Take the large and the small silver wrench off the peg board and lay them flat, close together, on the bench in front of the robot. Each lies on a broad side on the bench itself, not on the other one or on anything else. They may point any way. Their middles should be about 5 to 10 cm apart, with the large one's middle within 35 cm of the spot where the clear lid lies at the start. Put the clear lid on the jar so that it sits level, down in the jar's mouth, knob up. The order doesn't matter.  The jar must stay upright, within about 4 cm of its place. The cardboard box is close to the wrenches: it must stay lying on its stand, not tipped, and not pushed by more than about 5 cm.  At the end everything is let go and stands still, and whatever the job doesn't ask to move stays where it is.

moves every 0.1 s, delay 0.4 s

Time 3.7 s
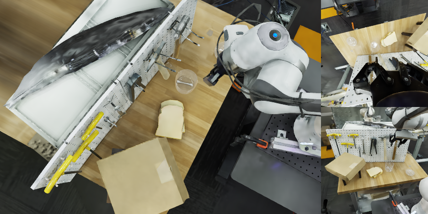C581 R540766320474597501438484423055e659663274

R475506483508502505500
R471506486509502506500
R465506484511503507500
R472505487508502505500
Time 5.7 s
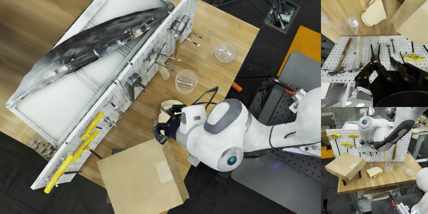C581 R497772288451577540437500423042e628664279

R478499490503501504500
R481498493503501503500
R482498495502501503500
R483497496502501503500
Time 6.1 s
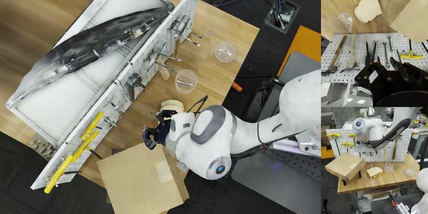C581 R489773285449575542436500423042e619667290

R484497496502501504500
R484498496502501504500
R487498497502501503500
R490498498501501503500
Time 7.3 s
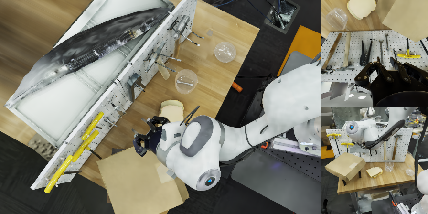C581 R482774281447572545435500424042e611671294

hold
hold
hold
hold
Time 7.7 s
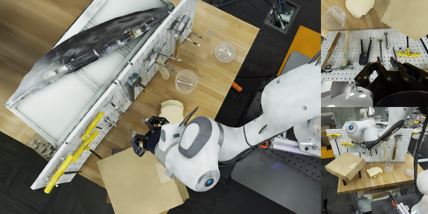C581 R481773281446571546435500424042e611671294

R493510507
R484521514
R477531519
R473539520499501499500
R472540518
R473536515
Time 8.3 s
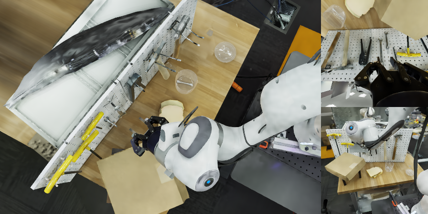C581 R480773282446570546435500424042e609672295

R478526510
R482518507
R485512506
R488509505
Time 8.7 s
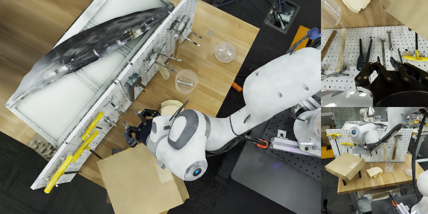C581 R474783289446570547435501424042e602678301

R490507505
R493505503
R494505503
R494504503
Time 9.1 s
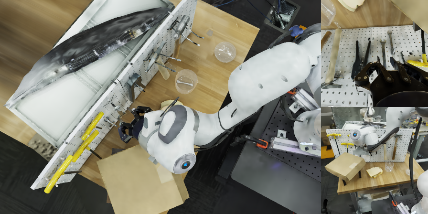C581 R469791292447571547434500425042e595684304

R494505503
R494505503
R495504502
R496502500
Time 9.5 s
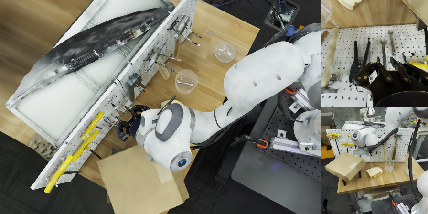C581 R466793294447570547434500425042e593687305

R497500499
R498499499
R499498499
R500498499
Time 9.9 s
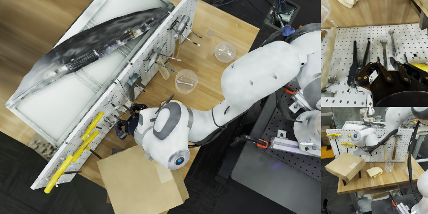C581 R465795295447570547434501425042e592688306

R500498499
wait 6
R500499499499500499460
R501499500500500499460
R501499500500500499460
R501500500500500499474
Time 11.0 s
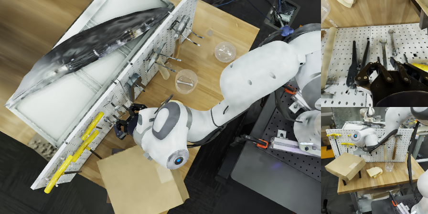C581 R465795295447570547434500425042e591689306

R501500500500500499486
R501500500500500499486
R501500500500500499486
hold
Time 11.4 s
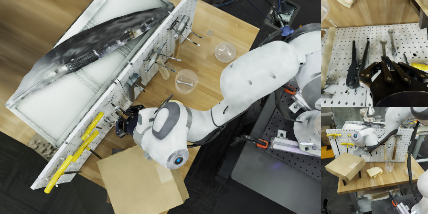C581 R464795295446570547434500425013e591689306

hold
hold
hold
hold
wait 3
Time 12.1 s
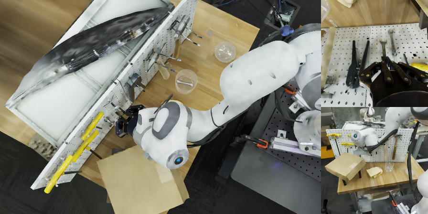C581 R464795295447570547434500424013e591689306

R501497499
R502495499
R505493497
R507492495
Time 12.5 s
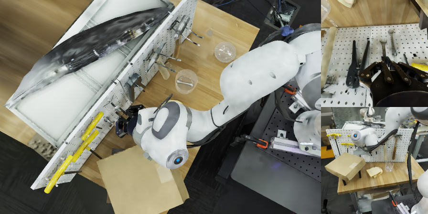C581 R464795295447571547434501424013e591689306

R512490493
R516490493
R517492494
R519492494
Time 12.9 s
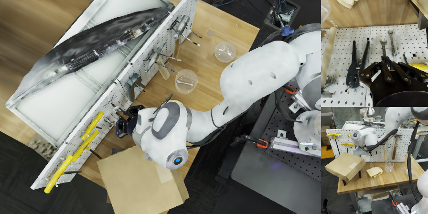C581 R464794294447571546435500424013e592688306

R520493494
R519494494
R519494494
R518494496
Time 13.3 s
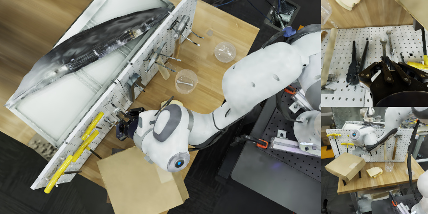C581 R466792292447571546435500424013e593687305

R518494499500503502490
R516494501500503502490
R514494504500503502490
R512494505500503502490
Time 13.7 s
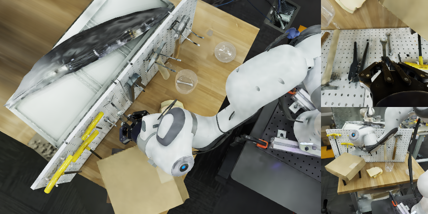C581 R468791289447572545436501423013e594685303

R510495506500503502490
R509496506500503502490
R509496506500503502490
R509496506500503502490
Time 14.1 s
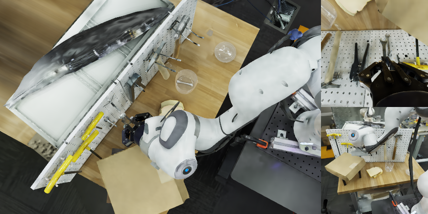C581 R470791287447572545436502423013e595684302

R508496505500502502490
R506496504
R503497502
hold
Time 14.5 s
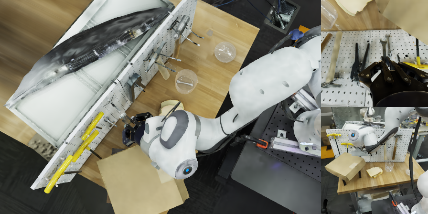C581 R471791288448572546435501424013e596683302

R498500499
R497501498
R497501498
R497501498
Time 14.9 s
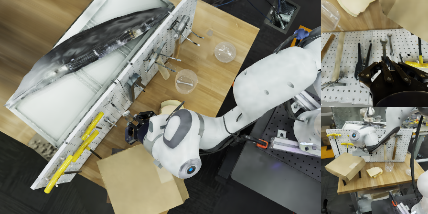C581 R473790289448571547434501425013e598681302

R497501499
R497501499
R497501500
R497501500
R497501500
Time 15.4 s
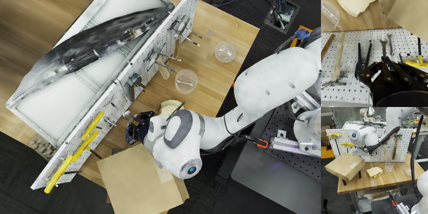C581 R473789289447571547434500425013e598681302

R497501500
R497501500
R497501500
R497501500
R497501500
R498502500
R513486507493505499490
R528471513486510498490
R541465519482513496490
R552463523483514496490
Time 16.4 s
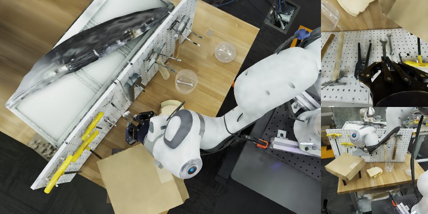C581 R473789289447571547434500425013e598681302

R553471521489511496490
R557489519490511495490
R559503517488512494490
R553509514489511495490
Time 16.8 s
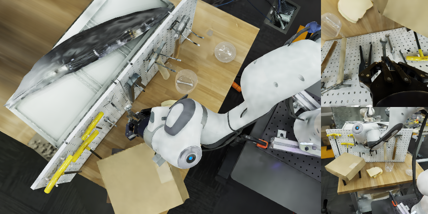C581 R476784291451578539428489431013e603678303

R550516516489510495490
R548521517489510496490
R548525517488511496490
R537518513492508496490
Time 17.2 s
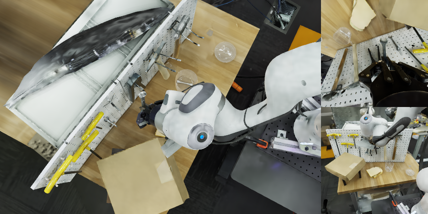C581 R488780297458585531421482442013e615670300

R536518513492508496490
R537519513491509497490
R541523514489510497490
R535517513492508497490
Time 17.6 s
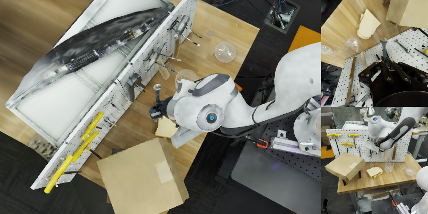C581 R499788301463590523415477453013e620668298

R536519514492508497490
R536520514491509497490
R540524514489510497490
R533519511492508497490
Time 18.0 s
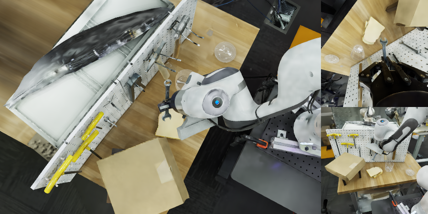C581 R507795304467593515411475463013e621668300

R533522511490508497490
R533525510488509497490
R536529510486509497490
R529524506488507498490
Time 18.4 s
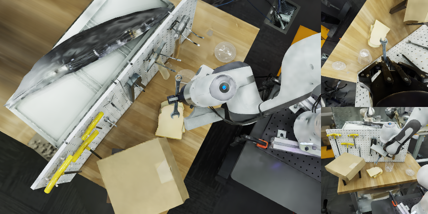C581 R516801309470595508407474473013e623668302

R529526506487507498490
R530527506485508498490
R534530508484510498490
R528524505487508499490
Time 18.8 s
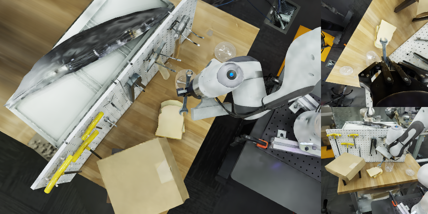C581 R525808314473596502405474483013e625669307

R529526505486508499490
R531528505485509498490
R535531507484510498490
R528525504487507498490
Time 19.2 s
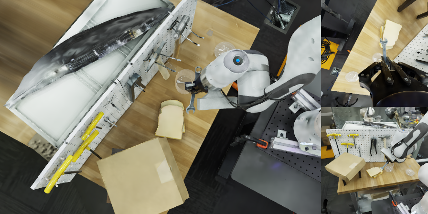C581 R533815317475597493403475494013e628672316

R528527504485508498490
R529529504484510498490
R529528504484510498490
R528532506481512497490
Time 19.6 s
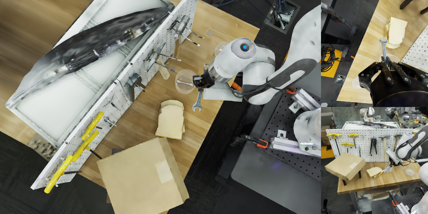C581 R541822321476596484403477505013e631676325

R525534507478513496490
R514532507475514496490
R502530507473515497490
R490526504473515498490
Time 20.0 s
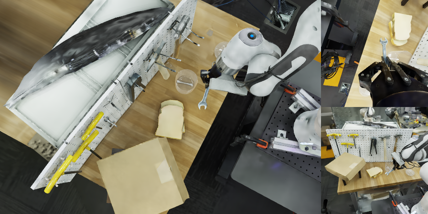C581 R549830325475594475404479517013e637683336

R483523501474514498490
R483517497479511499490
R487515493484507499490
R493512491489504500490
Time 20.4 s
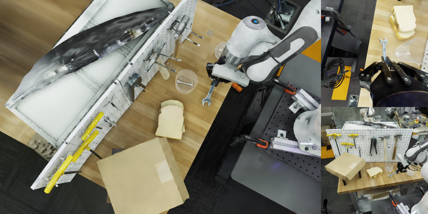C581 R555839330475589461407489534013e645694347

R498510489491502499490
R500508489493501499490
R501508489494500499490
R501508489495500499490
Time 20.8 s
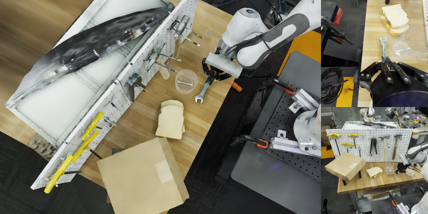C581 R550845333470581450411496546013e648707355

R501509488496499499490
R500508488496499499490
R500505488496499499490
R500503489496499499490
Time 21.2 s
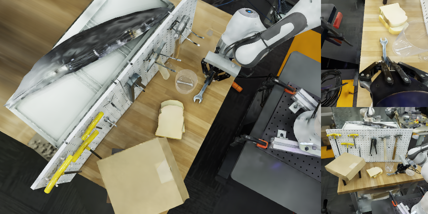C581 R550848333469579448413498549013e649712357

R501503489497499499490
R501502489497499499490
R501502489497499499490
R501502491497499499490
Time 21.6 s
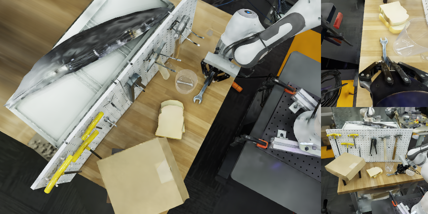C581 R550849333469579447413498548013e648713357

R502501494
R502500497
R502499499
R502499501
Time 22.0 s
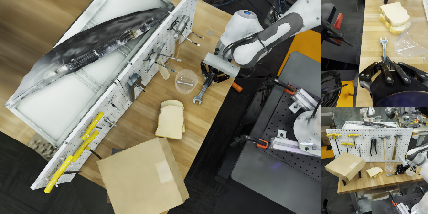C581 R550850331469578446412499548013e647713357

R502499501
R501499501
R501499501
R501499501
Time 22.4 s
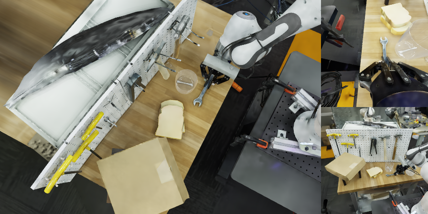C581 R550850330470578445412500548013e646713357

R501499501
R501499501
R501499501
R501499501
R501499501
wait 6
R501499500500500500520
R501499499500500500520
R500499499500500500520
R500499498500500500513
R500499498
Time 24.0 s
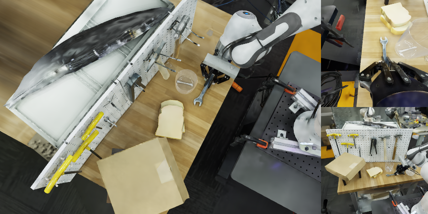C581 R550850331470578445412500548013e646713357

R500499498
R500499498
R500499498
R500499498
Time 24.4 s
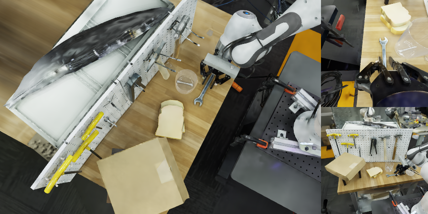C581 R550850331470578445412500548034e646713357

R500499498
R500499498
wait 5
R501481500504497501500
R501462500508494502500
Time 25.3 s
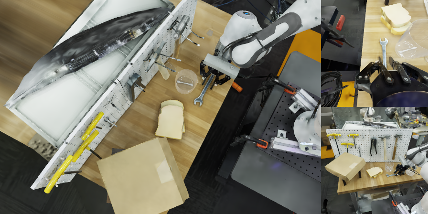C581 R550850330470578445412500548034e646712357

R508450498514489503500
R518446496519485503500
R526453493522483502500
R529460492524483502500
R517465487524483503500
R503467483525482504500
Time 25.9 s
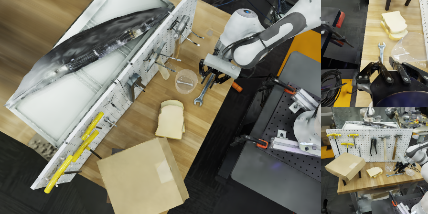C581 R548840329470580448409494542034e647705353

R487470481523483504500
R475473482521485504500
R466475484519487503500
R469482492514492503500
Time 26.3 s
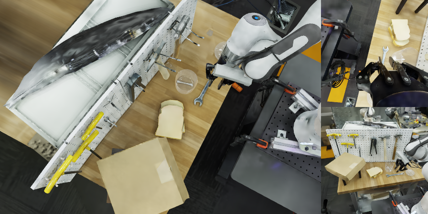C581 R554828324476588459404485525034e647686340

R464481491513493503500
R459480490512493504500
R453476486513493505500
R456478490511494505500
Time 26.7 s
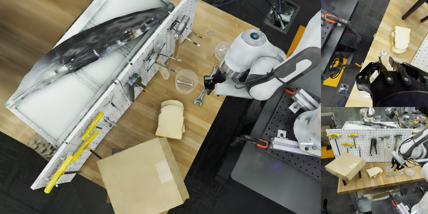C581 R550821316479593471402480507034e641676327

R453476490512494505500
R450474489512494506500
R445471486513493506500
R451475490511494506500
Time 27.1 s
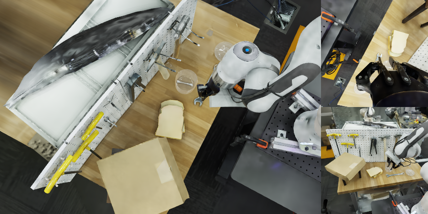C581 R544818310481596478402479497034e634672319

R450474489511494505500
R449473488512493505500
R446471485512492505500
R453475489510494505500
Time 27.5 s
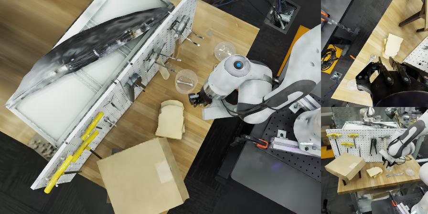C581 R536814304480597485403478488034e628669311

R452474487511494505500
R451474486511493505500
R448472483512492504500
R454476486509494504500
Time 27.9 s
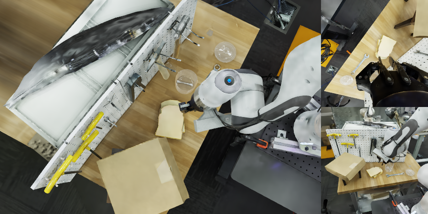C581 R526809298478597492405477479034e624668304

R453475485510494504500
R452475485510494505500
R448474482511493505500
R455478485509495504500
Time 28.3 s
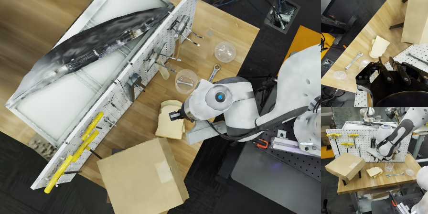C581 R517804292477597500408478469034e620668299

R453479483509494504495
R451481482509493504495
R446481479510492504495
R453486482507494504500
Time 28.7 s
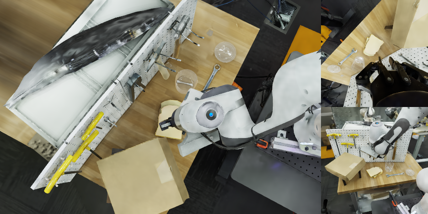C581 R508798286474596507411479461034e618668295

R450488481506494504500
R448488481507494504500
R443487479509493504500
R450491483507495504500
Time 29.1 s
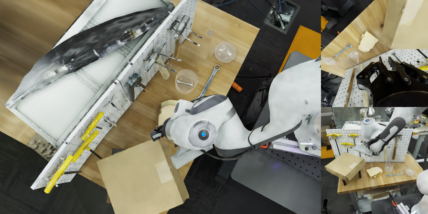C581 R500792281471595515414482452029e615669293

R446494485508493504500
R441497489511491505500
R441499492511491505500
R439509502512490505500
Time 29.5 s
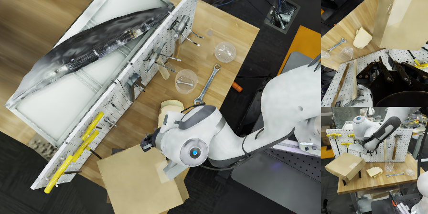C581 R491787274468593520419485444029e611671292

R440518513514489505500
R445523519513490504500
R450529523512491504500
R455529523510491503500
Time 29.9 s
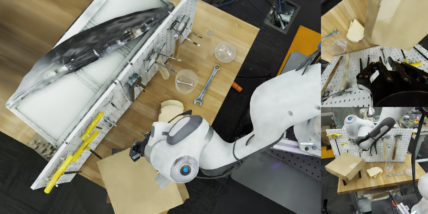C581 R481784271464589527425489435029e604674291

R459527522509492503500
R462524518508493503500
R466519512506494504500
R469518508505495504500
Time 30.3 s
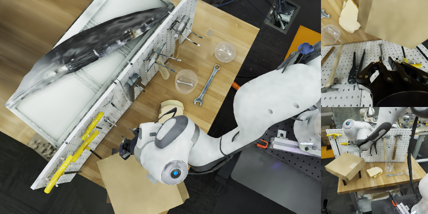C581 R472788276459585533432495427029e596680292

R472517505503496503500
R473516505503497503500
R473516504502497503500
R474517504502497503500
